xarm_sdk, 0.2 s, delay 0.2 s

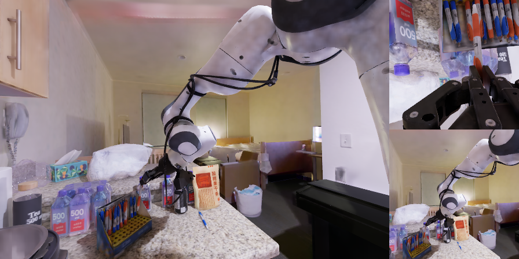R 684 50 214, 73 40 -56, -41 90 10, 12. Camera 113 326 417, 70 -71 1, -71 -70 -2
arm.set_servo_cartesian([683.7, 50.2, 213.8, 169.8, 55.1, -163.8])
arm.set_gripper_position(117)

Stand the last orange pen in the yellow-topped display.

arm.set_servo_cartesian([711.8, 61.0, 190.3, 179.7, 55.5, -155.4])
arm.set_gripper_position(2)
